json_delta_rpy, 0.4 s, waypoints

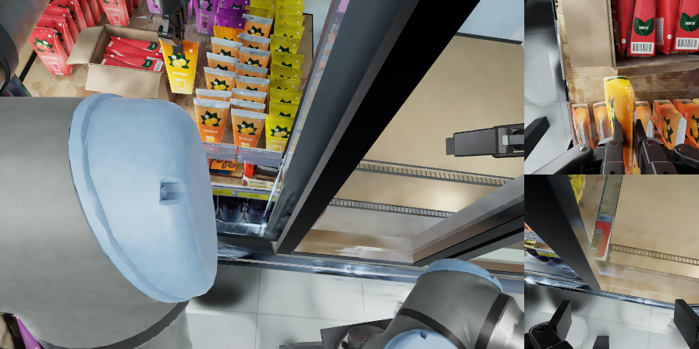R 262 -314 675, 47 -3 -88, -2 -100 2, 87. L 657 77 492, 3 -1 -100, 96 -28 3, 11. Camera 76 35 1007, 44 -16 -88, -14 -98 11

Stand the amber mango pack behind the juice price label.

{"left": {"position": {"x": -66.2, "y": 24.4, "z": -30.9}, "rotation": {"roll": -1.0, "pitch": -4.9, "yaw": -0.4}, "grip": 0.00}}
